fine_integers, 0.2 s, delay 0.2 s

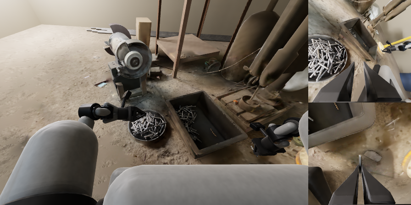R 307 -423 155, 6 -3 -100, 2 -100 3, 7. L 466 117 247, 32 -83 -45, -48 -56 68, 23. Base. Camera 65 59 748, 69 0 -72, 0 -100 0
30733,-42258,15489,31071,371,883,684,46641,11683,24687,20793,-3543,6652,2258,0,0,0

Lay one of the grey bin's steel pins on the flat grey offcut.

29557,-44321,12704,31067,-2498,1137,0,46640,11691,24685,20813,-3544,6655,2360,0,0,1
